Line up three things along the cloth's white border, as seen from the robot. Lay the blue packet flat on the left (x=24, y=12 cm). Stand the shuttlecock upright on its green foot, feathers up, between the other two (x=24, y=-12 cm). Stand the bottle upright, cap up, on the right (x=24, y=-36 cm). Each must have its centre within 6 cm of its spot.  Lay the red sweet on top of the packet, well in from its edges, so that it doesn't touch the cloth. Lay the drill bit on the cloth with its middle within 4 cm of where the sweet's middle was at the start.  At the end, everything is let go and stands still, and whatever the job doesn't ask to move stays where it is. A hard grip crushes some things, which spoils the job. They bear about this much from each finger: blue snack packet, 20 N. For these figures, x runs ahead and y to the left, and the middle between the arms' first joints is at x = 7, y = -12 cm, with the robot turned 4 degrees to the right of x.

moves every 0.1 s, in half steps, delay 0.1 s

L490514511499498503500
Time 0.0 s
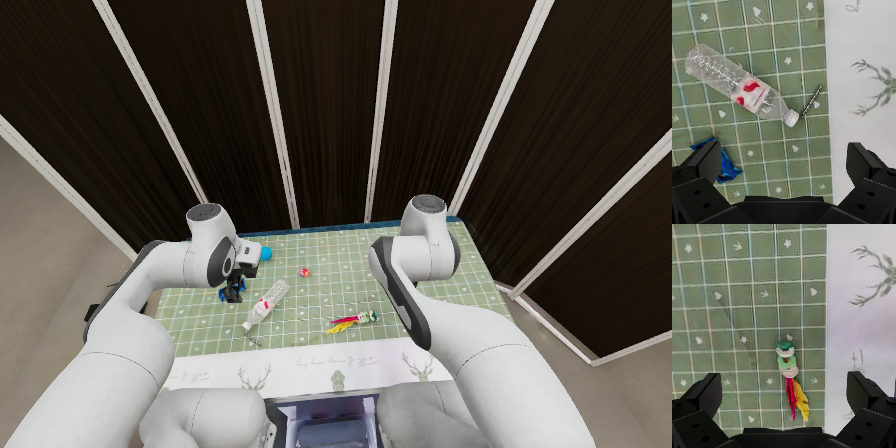C549 R549692361500600503505503400085e556611240 L428695355497600499499499400085e430610239

L481530523499496503500
L465556542498490508500
L456568552497484514500
L448578561494478522500
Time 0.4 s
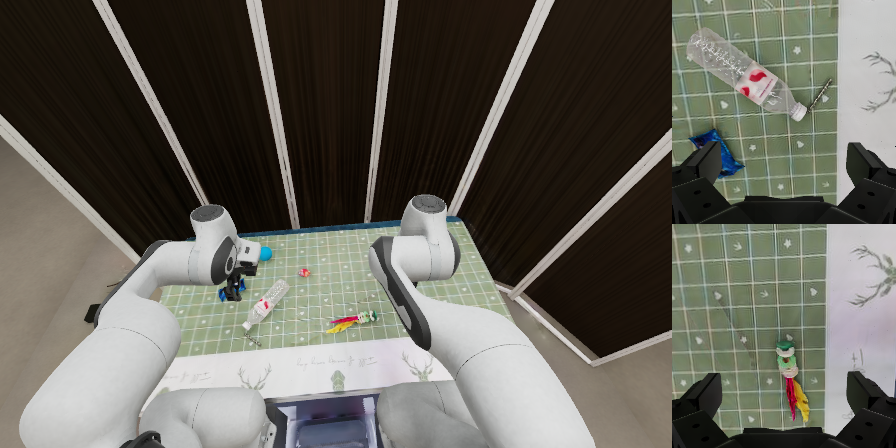C549 R549692361500600503505503400085e556611240 L421705361492600497507498400085e431606250

L445582568494472525500
L442586570493468527500
L441586568493468527500
L443582569493470527500
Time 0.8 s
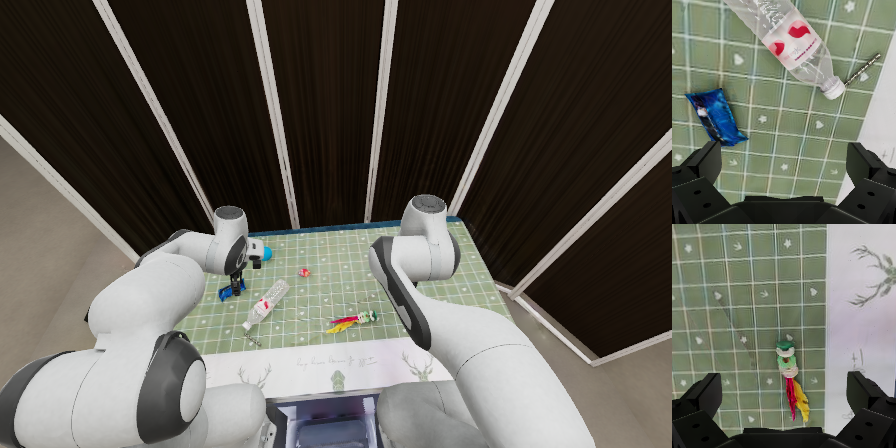C549 R549692361500600503505503400085e556611240 L411720372478597490527496404085e431603274

L444580571493470527500
L446574565496474524500
L452568559496478521500
L461554547497484514500
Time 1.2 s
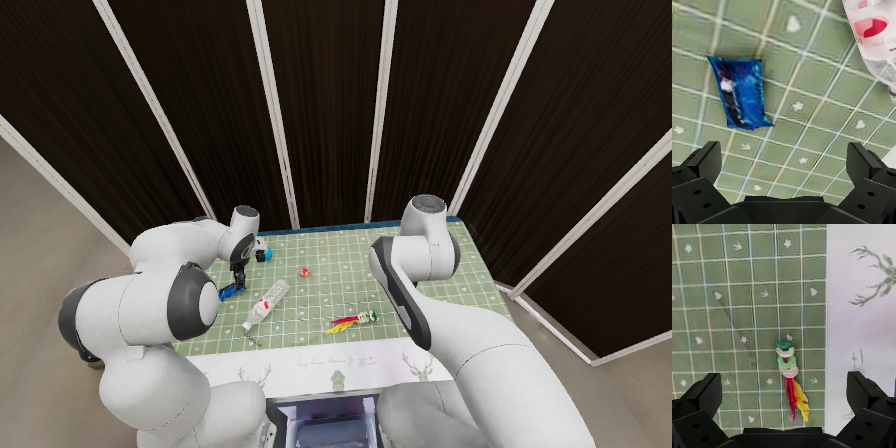C549 R549692361500600503505503400085e556611240 L399739386463591479548499412085e425609304

L465546539497490511500
L475534529499494505500
L482524520499496505500
L491510512
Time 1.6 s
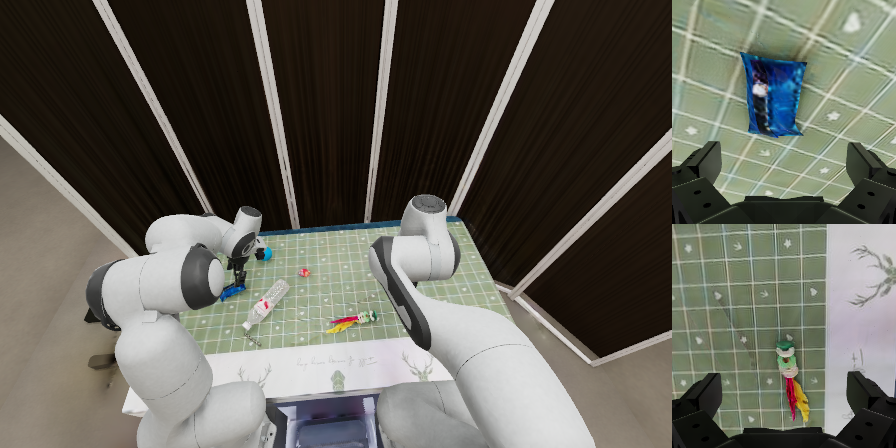C549 R549692361500600503505503400085e556611240 L394746392460589476552500415085e422615315

L497502507
hold
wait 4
L495524499
L489548497500502500500
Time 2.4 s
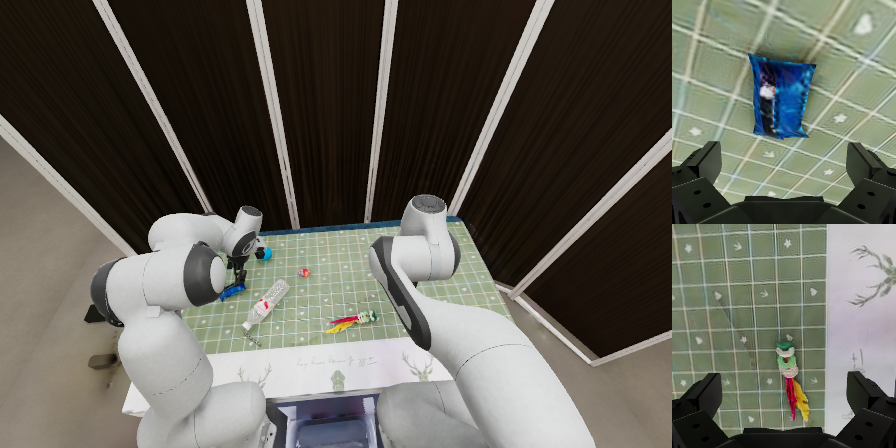C549 R549692361500600503505503400085e556611240 L393748393459588475553500415085e421617319

L484576496
L483582494502504499500
L484566496
L489552497
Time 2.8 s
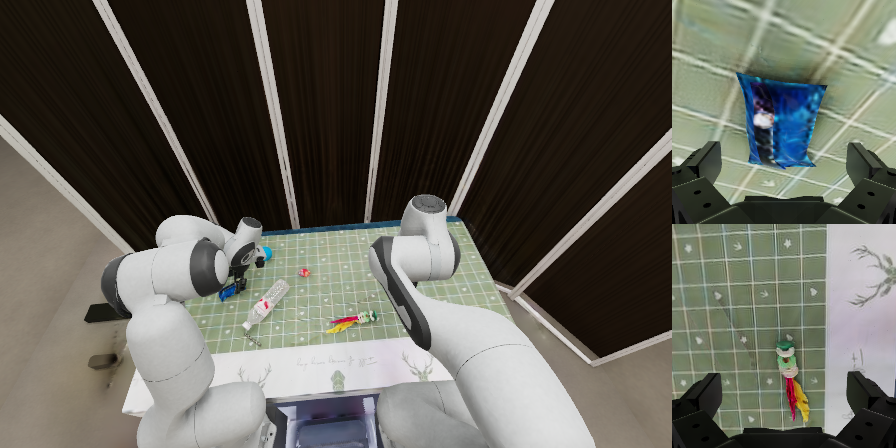C549 R549692361500600503505503400085e556611240 L391761391459588476551500414085e419621324

L493532500
L496522500
L497510502
L499502503
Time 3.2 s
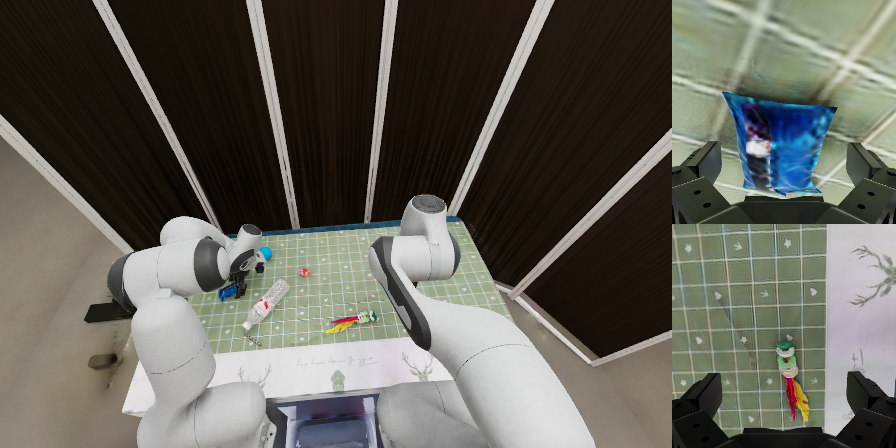C549 R549692361500600503505503400085e556611240 L389768391459588476551500414085e418624327

hold
hold
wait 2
L499502503500500500477
L499502503500500500477
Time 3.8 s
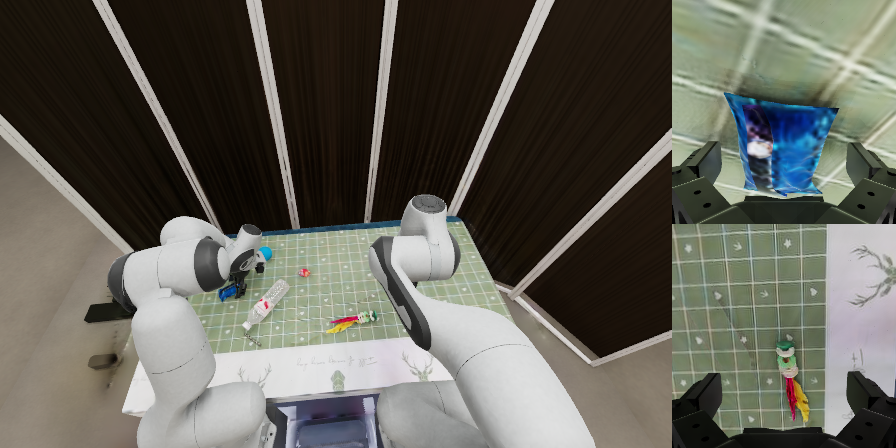C549 R549692361500600503505503400085e556611240 L389768391459588476551501414081e418624327

L500502500500500500480
L501502497500500500490
L501508495
L501508495
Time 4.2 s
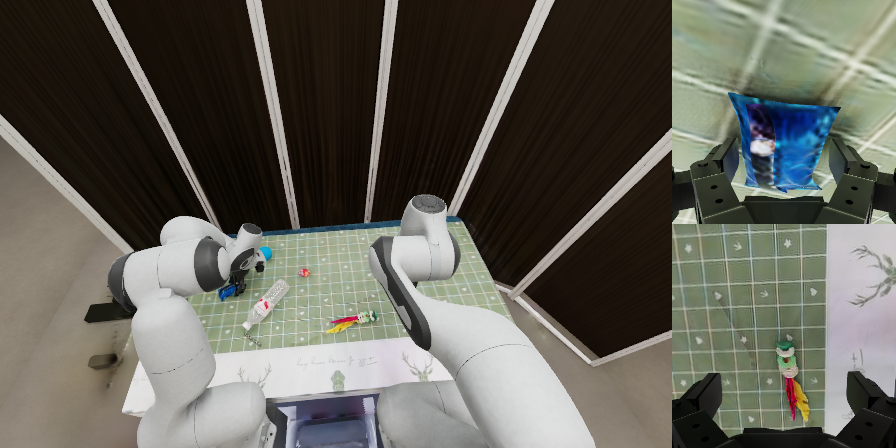C549 R549692361500600503505503400085e556611240 L389767392459588477551501414062e418624327

L501508495
L501508495
L501508495
L501508495
L501508495
L501486495
L501462495
L501442497
L501432502
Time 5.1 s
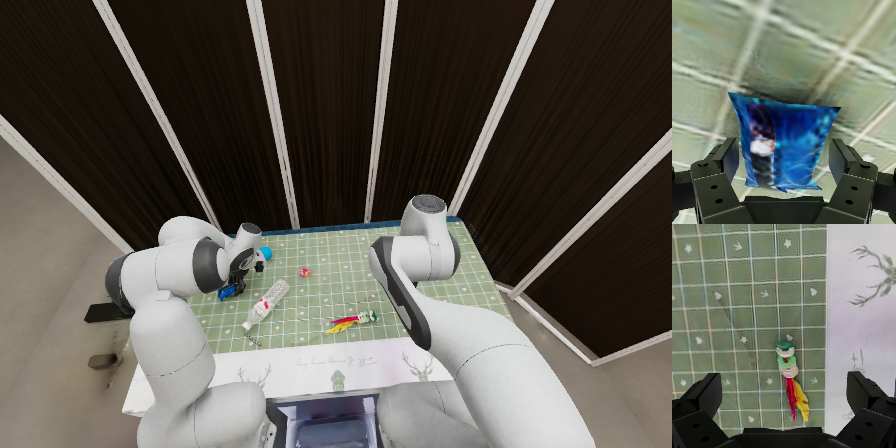C549 R549692361500600503505503400085e556611240 L389763391459588477551501414062e419622325

L502464499
L503490498
hold
L502498503
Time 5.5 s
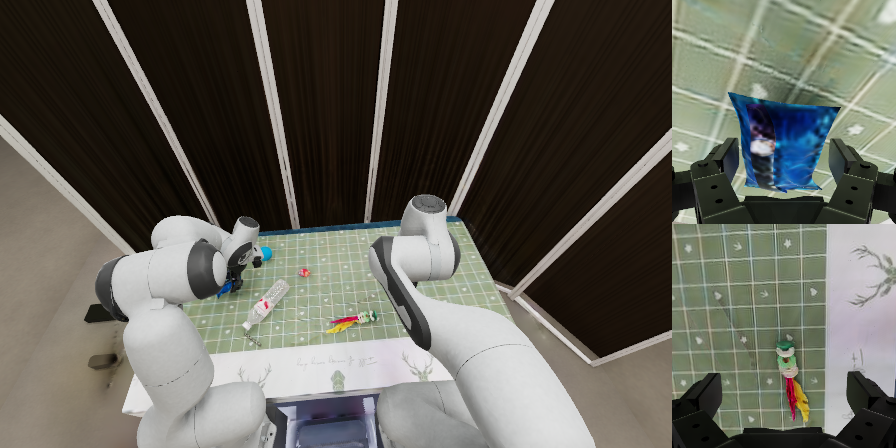C549 R549692361500600503505503400085e556611240 L389757391459588476551501414062e420619321

L500494504
L499496503
L501496502
hold
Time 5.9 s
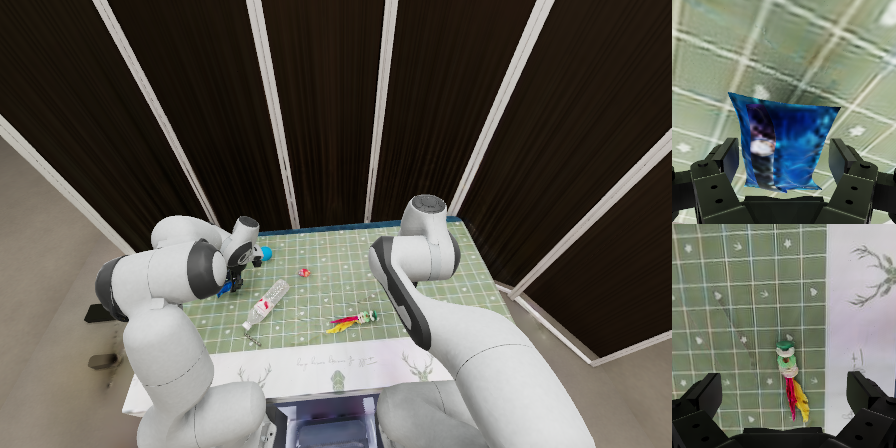C549 R549692361500600503505503400085e556611240 L389757391459588477551501414062e420619321

hold
hold
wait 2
L507486484500496500500
L515472470500492500500
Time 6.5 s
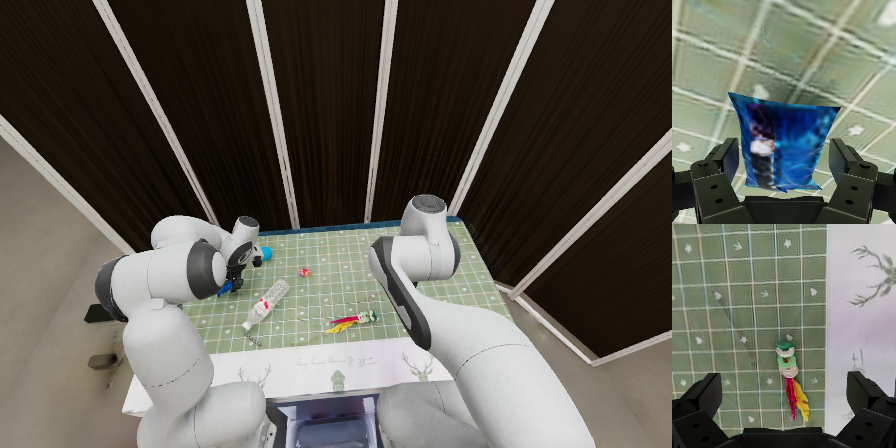C549 R549692361500600503505503400085e556611240 L389756390459588476552501414062e420617319

L530456440500482500500
L540454423500476500500
L553466401500466500500
L558478391500456500500
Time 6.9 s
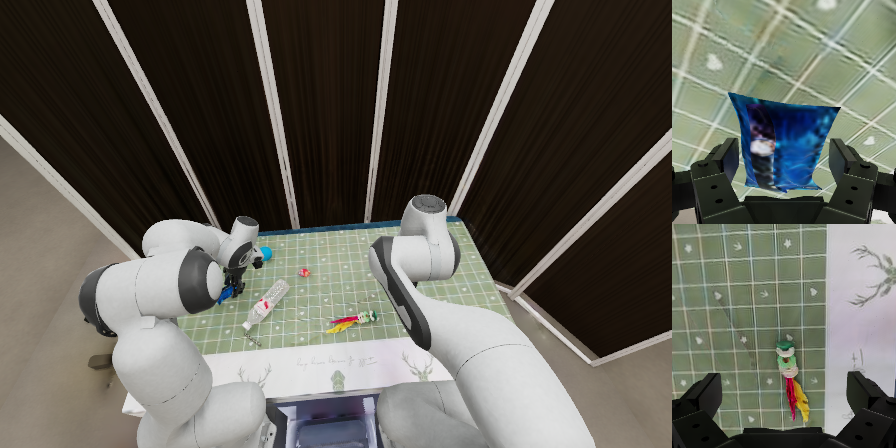C549 R549692361500600503505503400085e556611240 L397747376464588469566501425062e423611309

L559490388500452500500
L555494393500452500500
L552498396500450500500
L555500397500450500500
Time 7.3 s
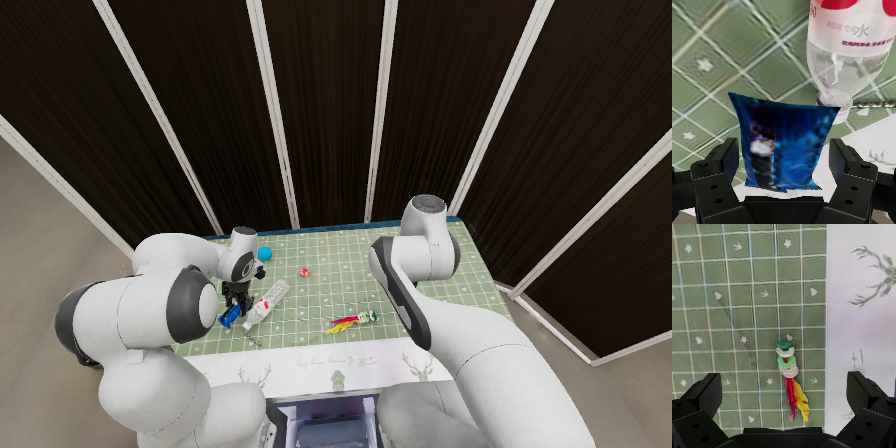C549 R549692361500600503505503400085e556611240 L408746353478588458589500454062e427606296

L555502397500450500500
L557502393500452500500
L556516394502454499500
L555530397503456501500
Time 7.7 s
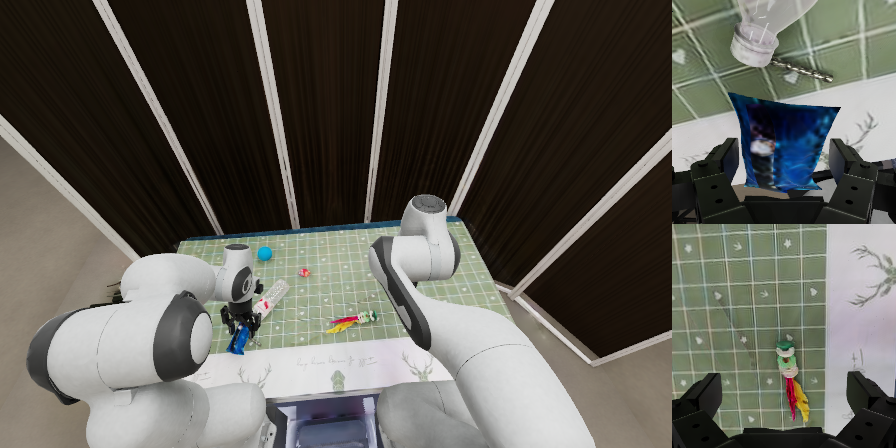C549 R549692361500600503505503400085e556611240 L420747332494588452599500489062e429603285

L546554417503466501500
L535566437501474502500
L521566469501484502500
L511562484500490500500
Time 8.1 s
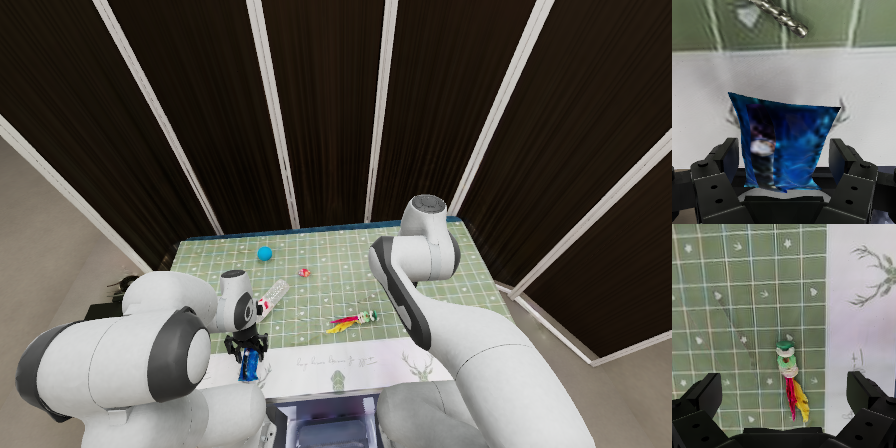C549 R549692361500600503505503400085e556611240 L427759317504588452600501509062e430603284

L505544497
L502532496
L500516500
L500510500
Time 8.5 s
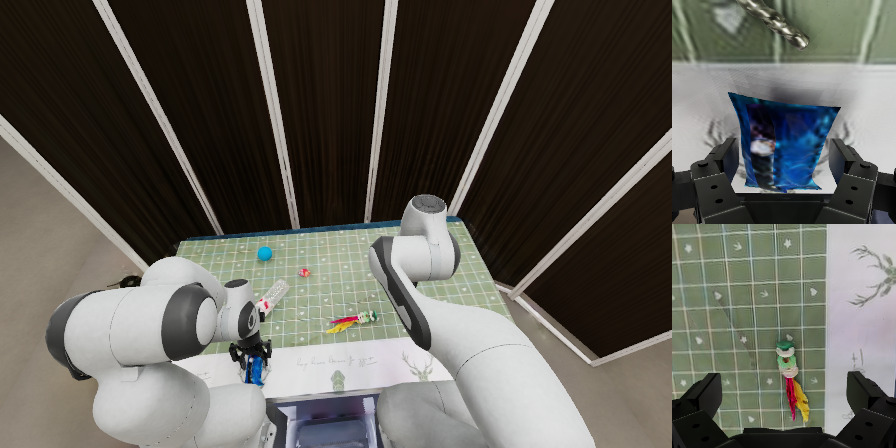C549 R549692361500600503505503400085e556611240 L428765317505588453599500511062e428605293

L498504501501500502516
L498502501501500502516
L500502500500500500513
hold
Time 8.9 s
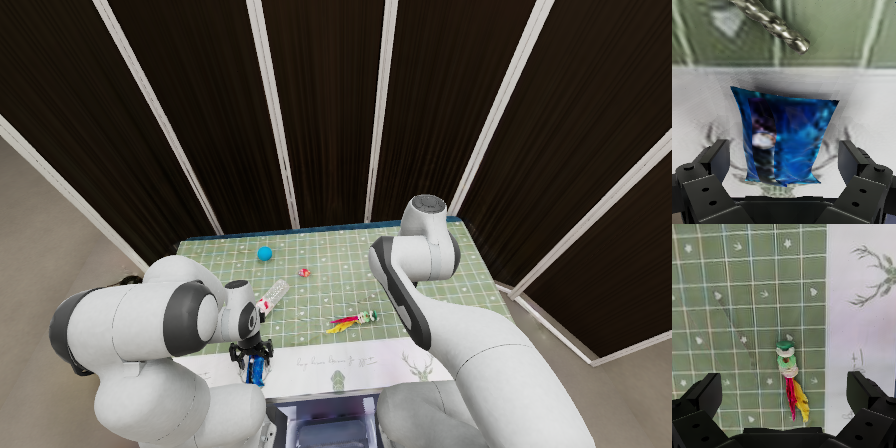C549 R549692361500600503505503400085e556611240 L428766317505588453599501511076e428605295

hold
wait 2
L499478505
L497456511
L504428535500492500500
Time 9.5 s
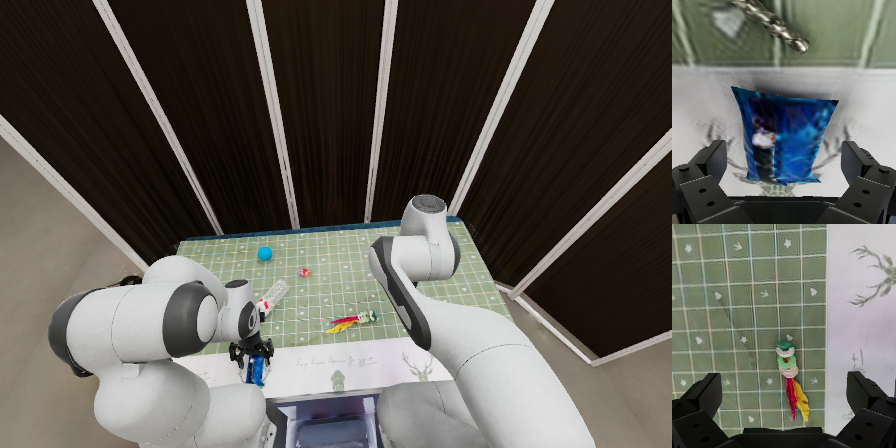C549 R549692361500600503505503400085e556611240 L428763318505588453599501511078e428605291

L512420556500486500500
L528440590500472500500
L540462609498460501500
L544486613497454499500
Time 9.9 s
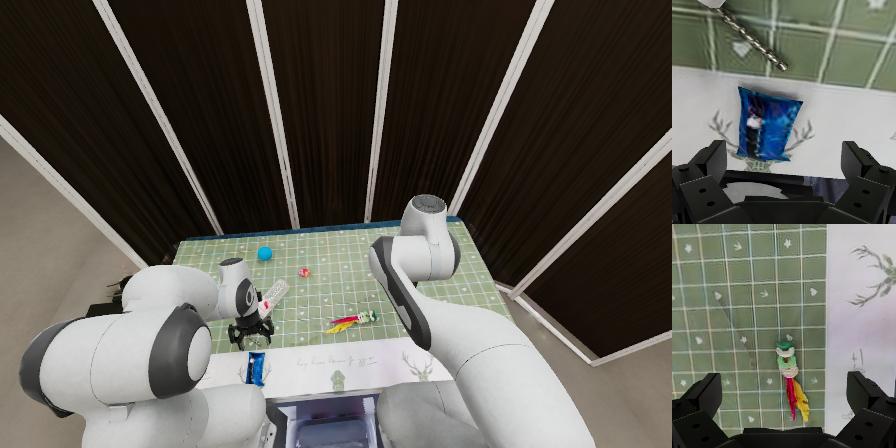C549 R549692361500600503505503400085e556611240 L431750332511589455596501527078e430603283

L542492610496450498500
L538494603499448498482
L537496597499448498482
L535500593500450500485
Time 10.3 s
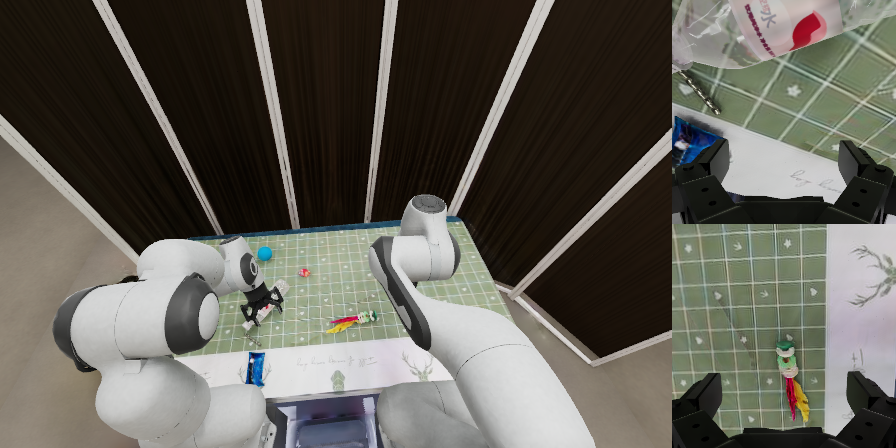C549 R549692361500600503505503400085e556611240 L440749354528588462580501560070e428606297

L538500594500450500495
L538498594500450500500
L539498596500450500500
L538498603500450500500
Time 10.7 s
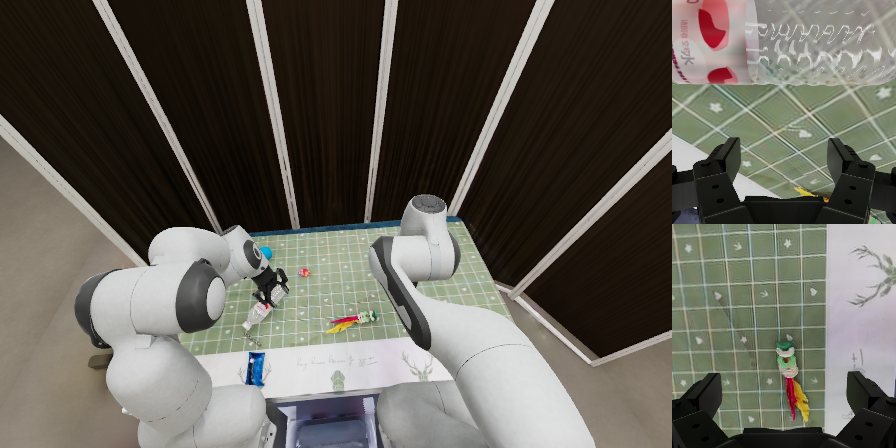C549 R549692361500600503505503400085e556611240 L447749374539588475552501585060e427609306

L541500608500448500500
L541498608502454499500
L539500600502460499500
L532498585499470498500
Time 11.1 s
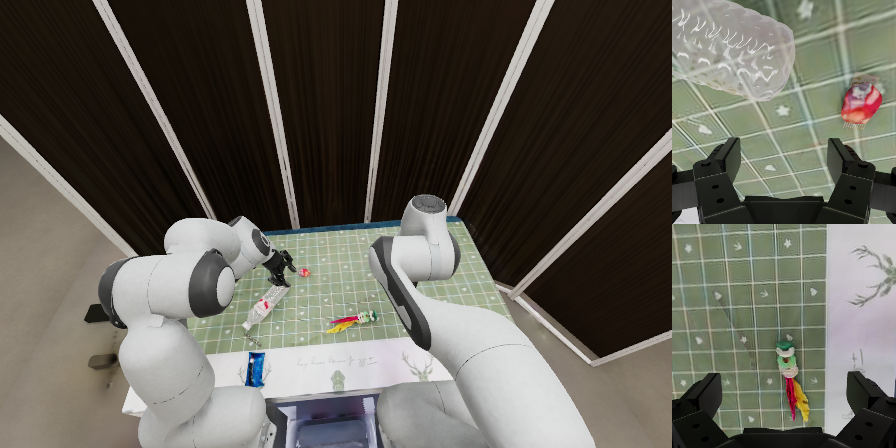C549 R549692361500600503505503400085e556611240 L454748396546588490519501598060e428614314

L528500574499480498500
L518498554500488500500
L515498540500492500500
L509498518
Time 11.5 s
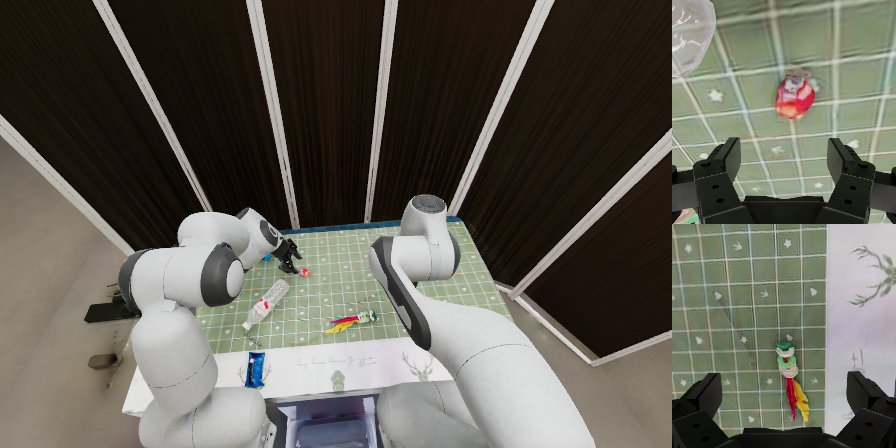C549 R549692361500600503505503400085e556611240 L460748411547588497504501600060e429618321

L501500506
hold
hold
hold
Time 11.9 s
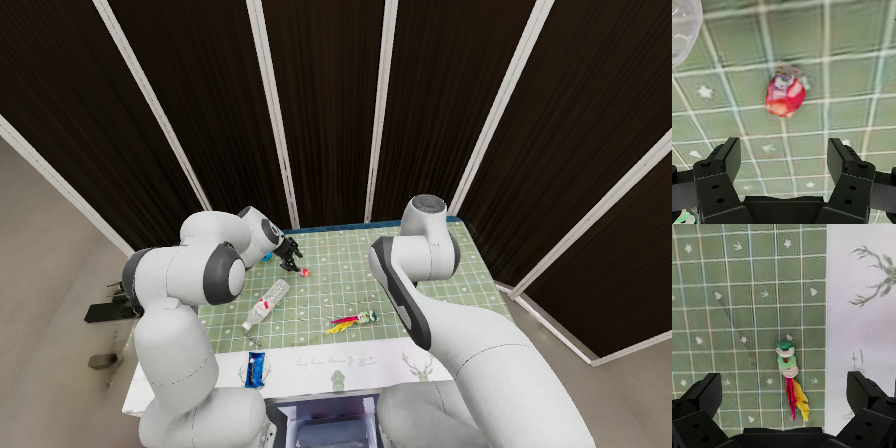C549 R549692361500600503505503400085e556611240 L460749412547588497504501600060e429619322

hold
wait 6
L501520502500512500500
L502540503500524500500
L506564506500524500500
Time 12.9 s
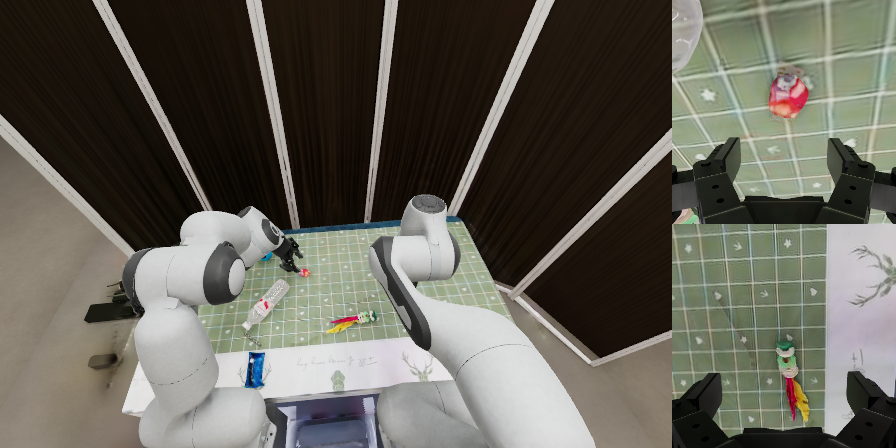C549 R549692361500600503505503400085e556611240 L460752411546588493513501599060e429621324

L509570507500518500500
L513558502502508499500
L515546502
L511526503
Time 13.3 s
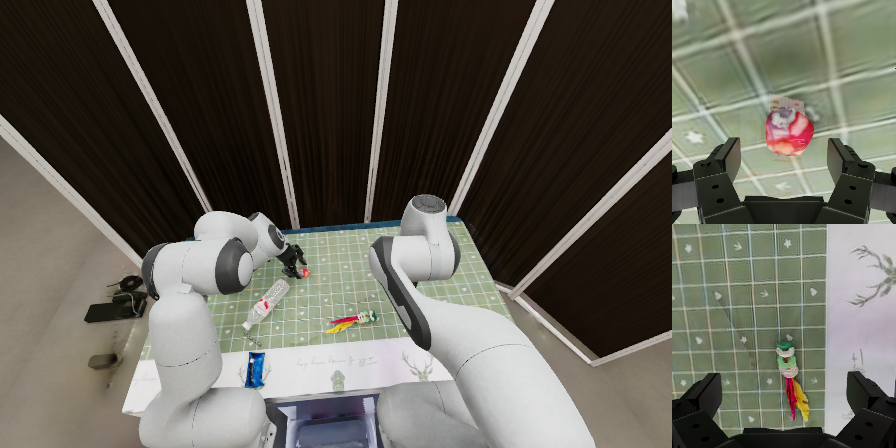C549 R549692361500600503505503400085e556611240 L462763411546588489520502598060e430627331

L508516502
L505506504
L503504505
L502504503500500500460
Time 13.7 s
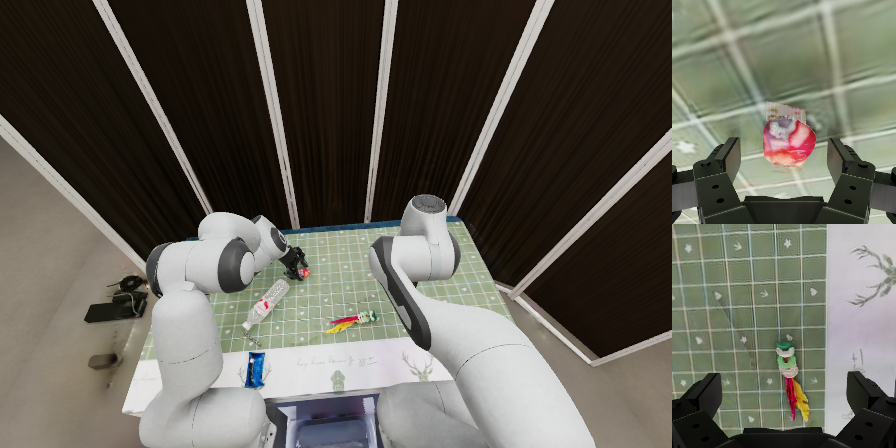C549 R549692361500600503505503400085e556611240 L463766411546588489520501598060e430629333

L502504503500500500460
L502504503500500500460
L502502503500500500460
L502504499500500500463
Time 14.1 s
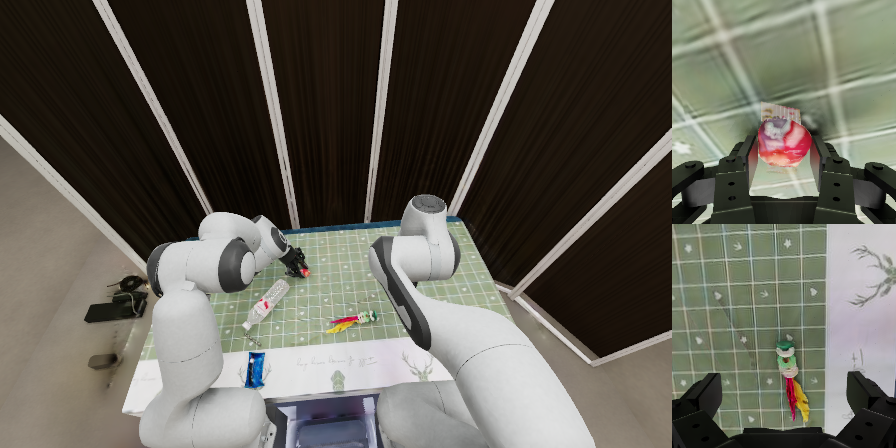C549 R549692361500600503505503400085e556611240 L463766412546588490520501598034e430629333

L501504497500500500466
L501504497500500500466
L501504497500500500466
L501504497
L501504497
L501482497
L501460497
L500440500
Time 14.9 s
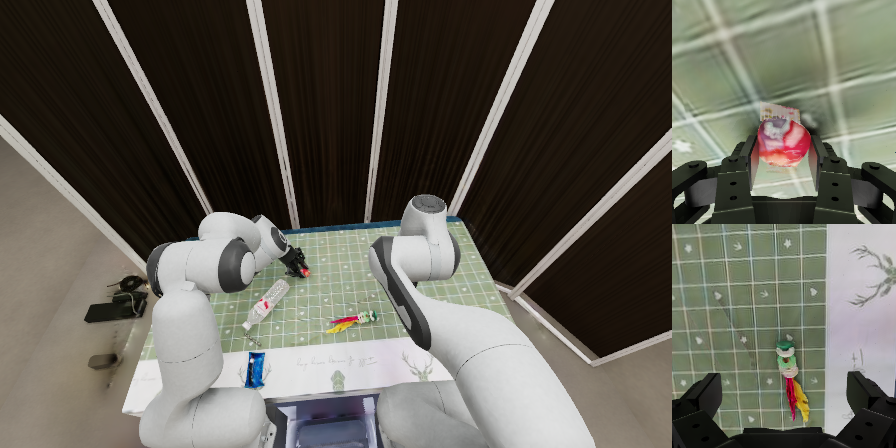C549 R549692361500600503505503400085e556611240 L463763411546588490520501598034e430627331

L498436501
L499466498
L499492498
hold
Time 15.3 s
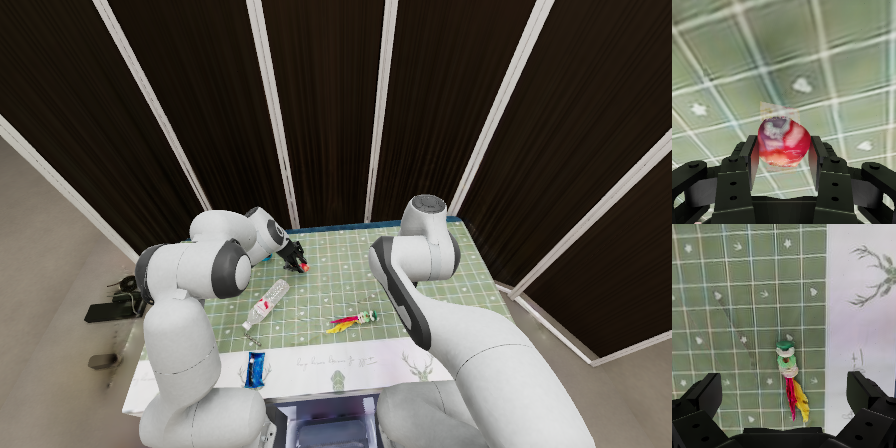C549 R549692361500600503505503400085e556611240 L463755411546588489520501598034e430623327

hold
L500496504
L501496502
hold
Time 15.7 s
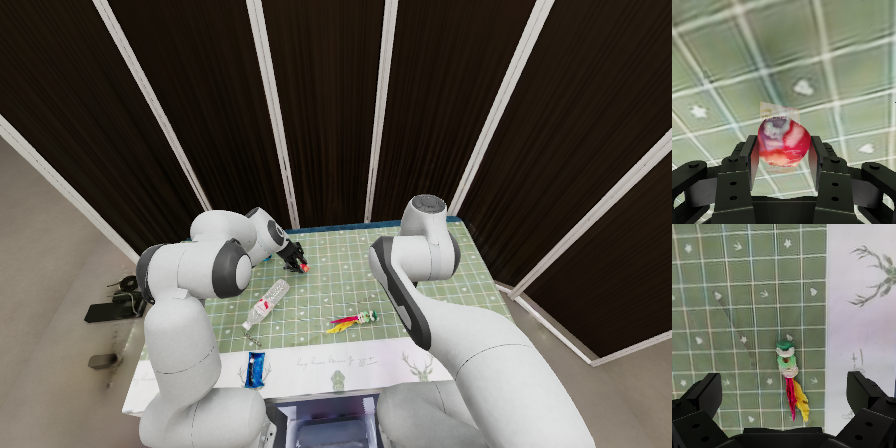C549 R549692361500600503505503400085e556611240 L463756411546588490520501598034e430623327

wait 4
L494488483500504500490
L487478466500508500490
L474464434500516500490
L469460416500522500490
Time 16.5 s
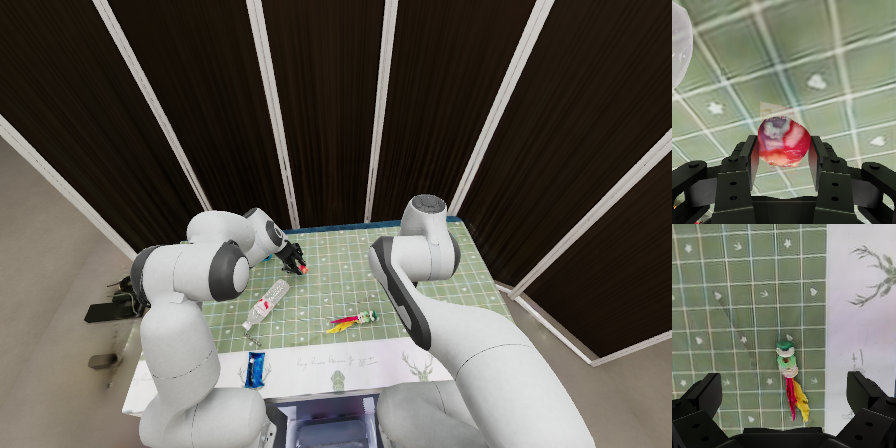C549 R549692361500600503505503400085e556611240 L461752405545588487527500596034e430619322

L462468394497530499490
L457476386498538501490
L454490381500544500490
L454494381500548500490
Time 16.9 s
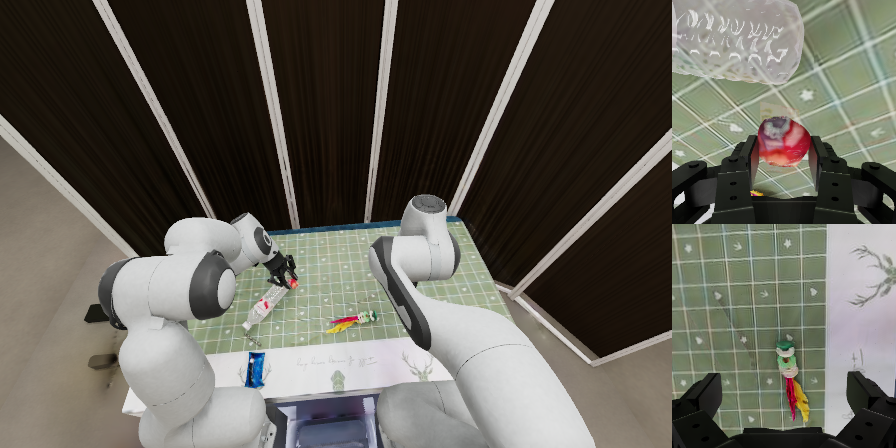C549 R549692361500600503505503400085e556611240 L454747385541588477548501588034e429612311

L458498383500548500490
L458498390500548500490
L457498388500550500490
L456498387498550501490
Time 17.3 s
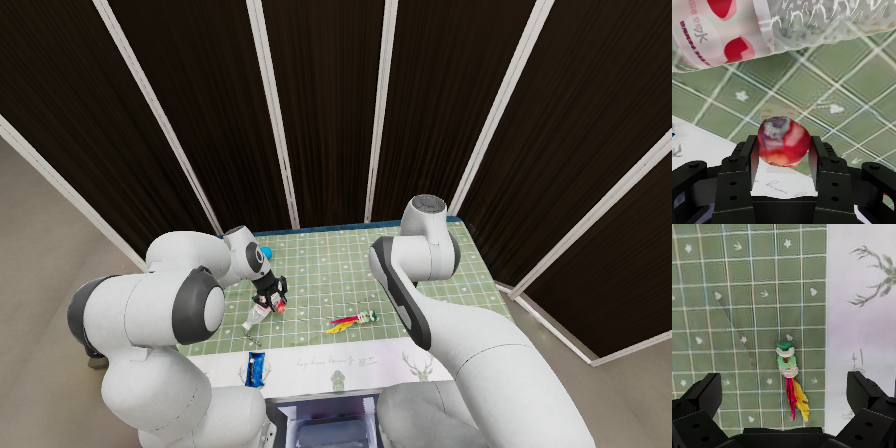C549 R549692361500600503505503400085e556611240 L445746361531588464576500565034e429607298

L455498385499548503490
L453500383501548502490
L453510383500542500490
L455520390500538500490
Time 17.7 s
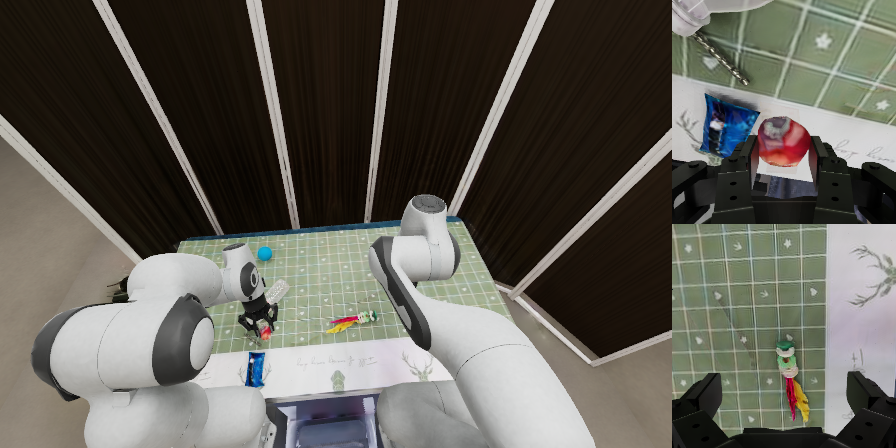C549 R549692361500600503505503400085e556611240 L436746336515588455594501534034e430603285

L462540409500530500490
L469550425503524501490
L480556456503516501490
L486556476501510502490
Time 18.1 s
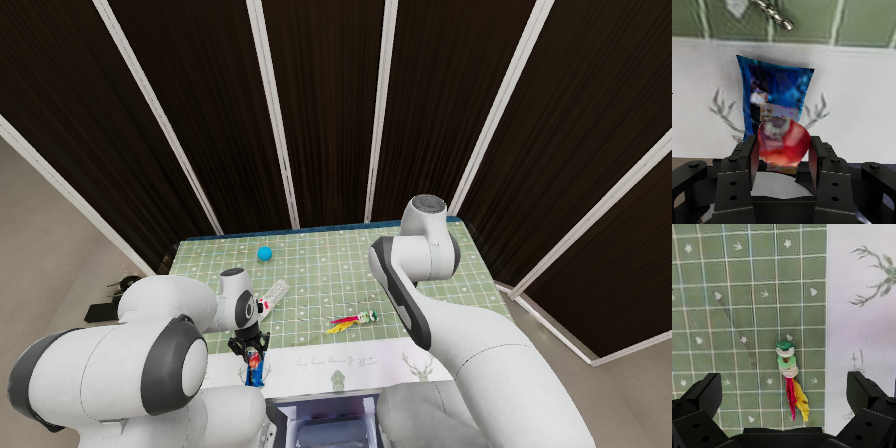C549 R549692361500600503505503400085e556611240 L429756317506588453599501513034e430603280

L491544493
L494532494
L497514499
L497506499
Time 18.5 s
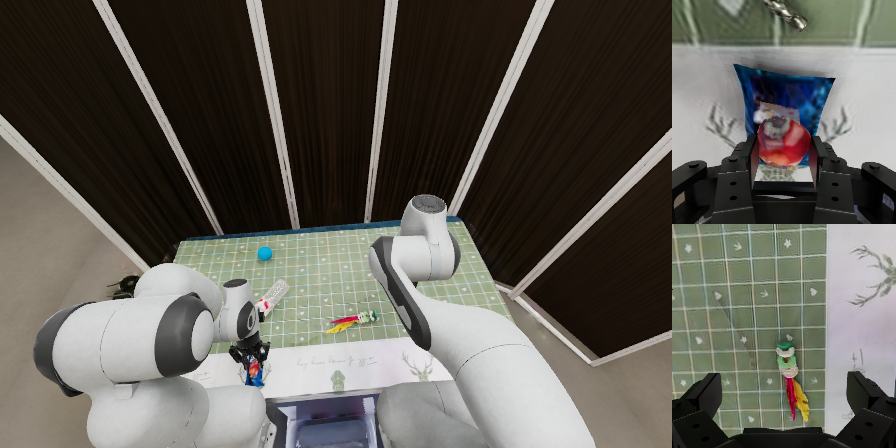C549 R549692361500600503505503400085e556611240 L428762315504588453599501511034e429604288

L498504501500500500516
L498502501500500500516
L498502501500500500516
L498502501500500500509
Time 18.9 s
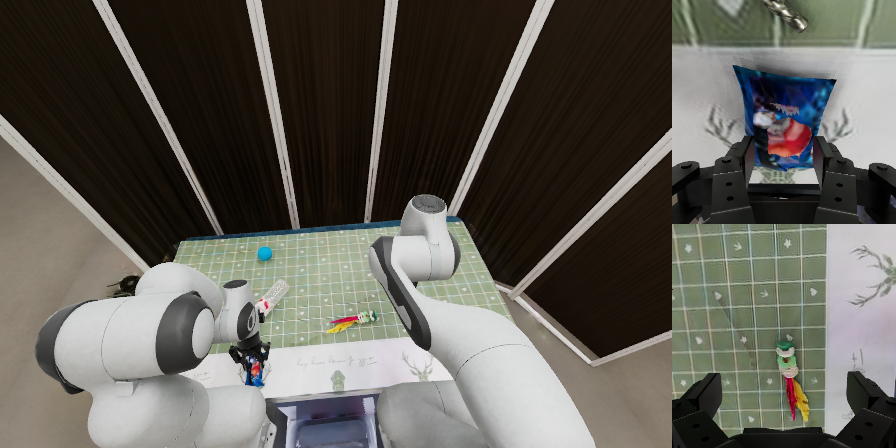C549 R549692361500600503505503400085e556611240 L428763315504588453599501511045e429604289

hold
hold
hold
hold
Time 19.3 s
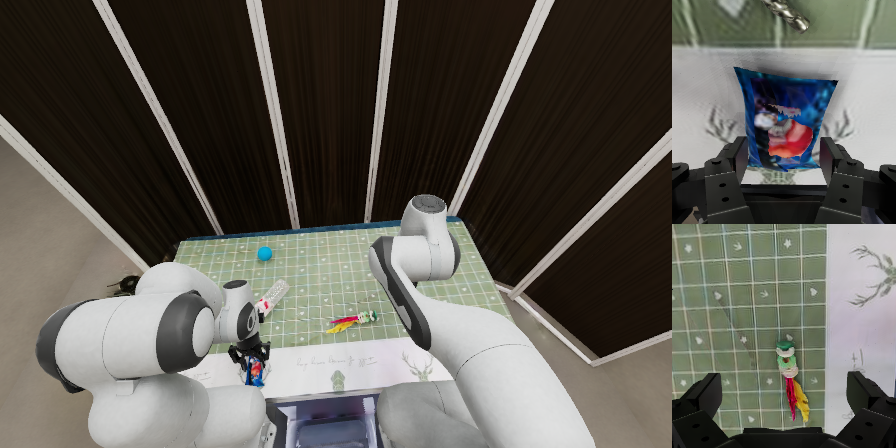C549 R549692361500600503505503400085e556611240 L428763315504588453599501511050e429604288

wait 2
R480508498500502500460 L499478505
R461518493500502500460 L498456513
R428532489500504500460 L483422522
R413540487500508500460 L469406526
